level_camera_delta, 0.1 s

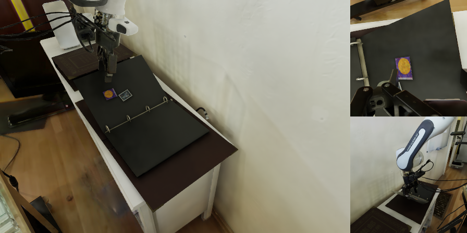R -262 442 676, -27 95 -18, -47 3 88, 87. Camera 570, -2 69 72, 100 3 0

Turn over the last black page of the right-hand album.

R505485479499504499499
